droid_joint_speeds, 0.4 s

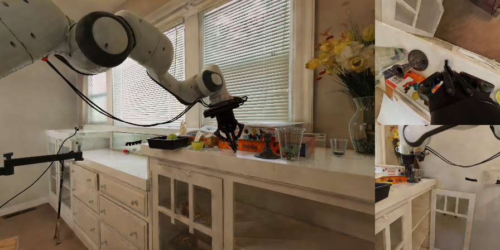R joints 4 49 2 -57 -19 115 -18, 813 25 32, 17 -23 -96, -50 82 -29, 8. Camera 199 -448 152, 62 79 -4, 79 -62 -1

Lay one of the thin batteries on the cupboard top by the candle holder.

[-0.01, 0.01, 0.00, -0.05, 0.00, 0.06, 0.01, 1.00]
